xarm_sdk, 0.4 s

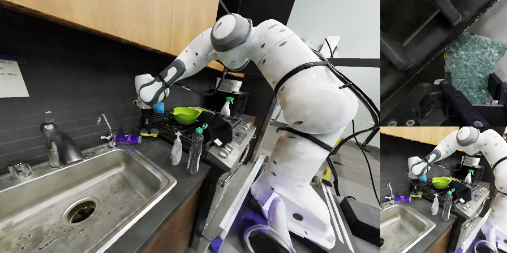R 698 32 23, 1 -14 -99, -76 64 -10, 48. Camera 73 444 382, 55 -74 -38, -77 -63 13
arm.set_servo_cartesian([698.4, 31.6, 22.8, -174.3, -5.4, -130.7])
arm.set_gripper_position(468)

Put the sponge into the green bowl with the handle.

arm.set_servo_cartesian([690.7, 31.7, 32.4, -175.8, -6.3, -130.0])
arm.set_gripper_position(329)
